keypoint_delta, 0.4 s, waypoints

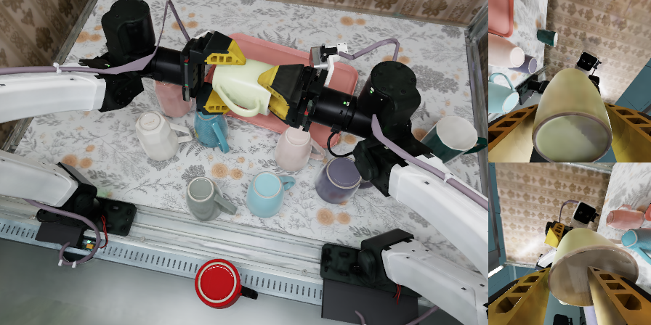R 34 429 326, -93 2 38, 9 98 17, 45. L -14 446 352, 97 5 -23, 12 -96 26, 76. Camera 701, 0 91 41, 100 0 0

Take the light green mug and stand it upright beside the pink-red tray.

R499488503500488497500496506 L500500500495539489505460510
